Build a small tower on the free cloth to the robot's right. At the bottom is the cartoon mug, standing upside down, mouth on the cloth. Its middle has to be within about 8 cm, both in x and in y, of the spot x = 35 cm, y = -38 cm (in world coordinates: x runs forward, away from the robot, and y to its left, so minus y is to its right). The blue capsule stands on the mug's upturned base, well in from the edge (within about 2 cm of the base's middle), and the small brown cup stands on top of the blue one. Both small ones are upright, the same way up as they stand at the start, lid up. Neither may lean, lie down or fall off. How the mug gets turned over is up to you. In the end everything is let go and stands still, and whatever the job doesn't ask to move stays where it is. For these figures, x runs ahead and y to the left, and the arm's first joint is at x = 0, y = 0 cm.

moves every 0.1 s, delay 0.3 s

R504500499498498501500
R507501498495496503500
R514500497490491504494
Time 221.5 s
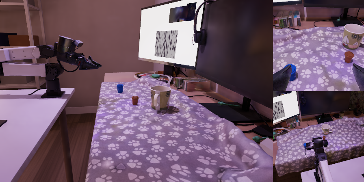C516 R456530476596528500503492400088

R519498496487487505494
R523496497485484505492
R524495497484483504495
R524496496483484505493
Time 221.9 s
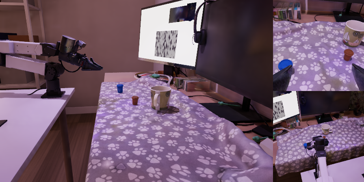C516 R459533475593536503509485401085

R523498495483484505495
R523499495483484506492
R523501495484485506494
R522502494484485507493
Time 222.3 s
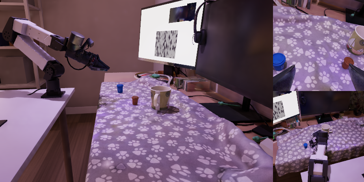C516 R467533473588546512529470409076

R521504494484485508495
R520504494484485508493
R520505494484485508495
R520505494484485509493
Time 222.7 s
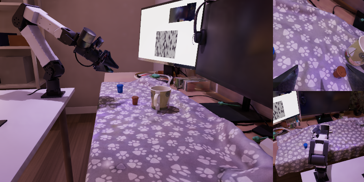C516 R476533470580557517548456424067

R519506494484485509495
R519506493484486510492
R519507493484486510495
R519507493485486510493
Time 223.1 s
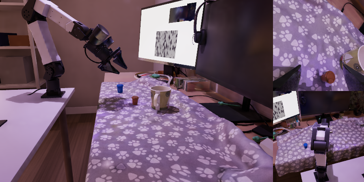C516 R485534467571568518565448444059

R518508493485486510495
R518507493485486510492
R517507493485485510495
R517508493485485510493
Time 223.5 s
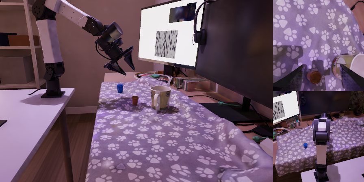C516 R494535464560579515578447467051

R517508493484486511495
R517508493484486511493
R517508492485486511495
R516509492485486511500
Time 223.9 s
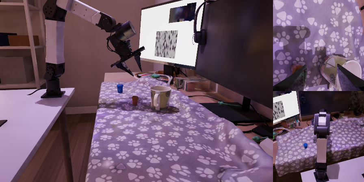C516 R502536461549587508587451493043

R516509493485486511500
R516509493485486512500
R517509492485486512500
R516510492485486512500
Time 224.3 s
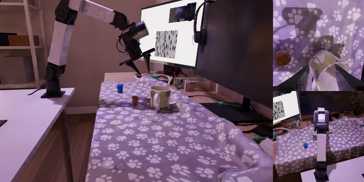C516 R511537458539592497591462517037

R515510492485486512500
R515510492485486512500
R514510493486487512500
R508509495490490510500
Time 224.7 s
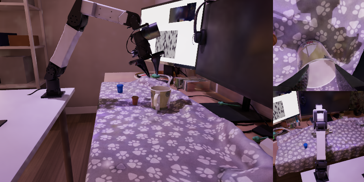C516 R519538455531594484589476538037

R504509496492492509500
R504508496493493507500
R504509496493494507500
R504509497494495507500
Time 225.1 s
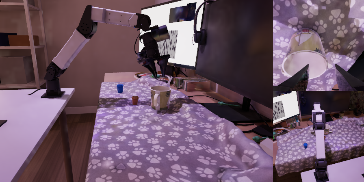C516 R526539453526593474584492553037

R502509498495495507500
R501509498495495507500
R502509498495495507500
R501509498496496506500
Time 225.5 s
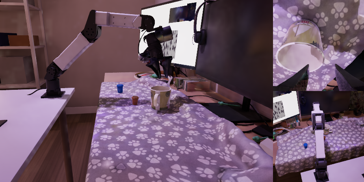C516 R529539451524591468581500559037

R498509499498498505500
R497508500499499504500
R496508500500499504500
R496508500500499504500
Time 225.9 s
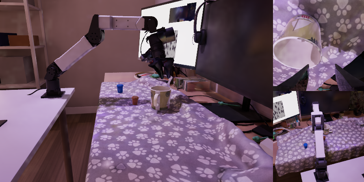C516 R531540450523590464578505563037

R496509500500500504500
R497509501500500503500
R497506500
R499503500
